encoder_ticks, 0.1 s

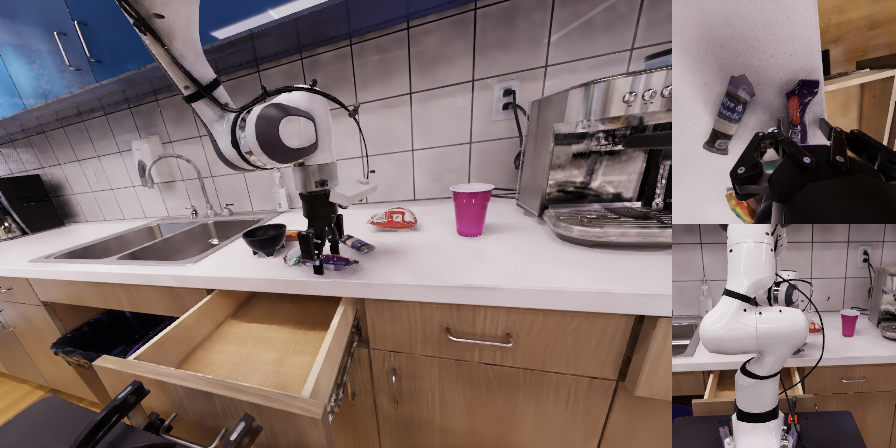R joints 5 21 -17 -130 13 149 -103, 514 -118 9, -2 1 -100, -98 19 2, 68. Camera 84 -306 245, 90 32 -30, 30 -95 -13
2107,2291,1850,564,2194,3739,877,68

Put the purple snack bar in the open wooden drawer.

2110,2290,1848,558,2196,3760,886,28
